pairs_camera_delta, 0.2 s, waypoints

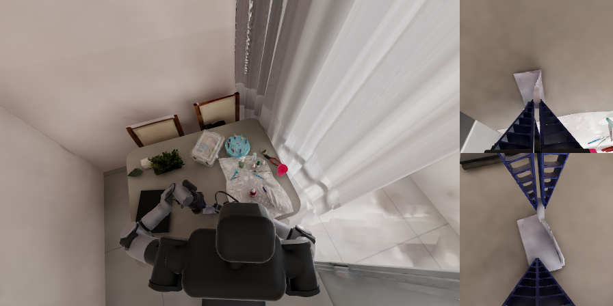R -87 365 1198, -75 15 65, 23 -86 46, 0. L -154 327 1171, 26 46 85, 6 -89 46, 8. Camera 1239, -1 -47 -88

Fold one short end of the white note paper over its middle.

R: position x=+24 y=+3 z=-9 rotation rx=+0.0 ry=+0.5 rz=+0.0 | L: position x=+0 y=+9 z=+2 rotation rx=-0.8 ry=-0.1 rz=+0.3 grip=-8
